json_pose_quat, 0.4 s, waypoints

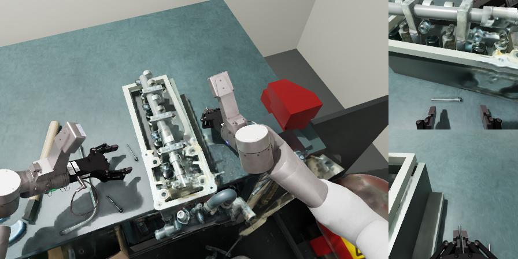R 545 -145 39, 83 5 -56, 6 -100 0, 4. L 484 124 41, 22 -84 -50, -97 -26 0, 70. Camera 124 53 689, 50 -18 -85, -35 -94 0
{"right": {"position": [0.545, -0.145, 0.039], "rotation": [0.016, -0.883, -0.028, -0.468], "gripper": 0.004}, "left": {"position": [0.484, 0.124, 0.041], "rotation": [0.305, 0.688, -0.528, 0.395], "gripper": 0.070}}

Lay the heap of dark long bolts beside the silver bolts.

{"right": {"gripper": 0.000}, "left": {"position": [0.509, 0.115, 0.034], "rotation": [0.304, 0.688, -0.526, 0.397]}}
